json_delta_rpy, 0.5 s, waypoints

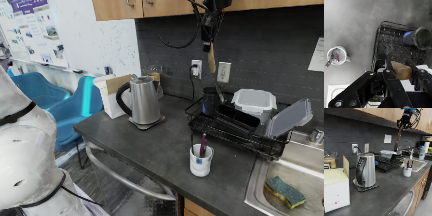R 484 -212 413, 22 22 -95, 97 5 24, 27. Camera -56 -413 500, 71 52 -47, 56 -82 -6

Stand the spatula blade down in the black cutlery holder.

{"arm": {"position": {"x": 11.9, "y": -32.2, "z": -7.1}, "rotation": {"roll": 5.0, "pitch": 4.0, "yaw": -6.6}, "grip": 0.00}}
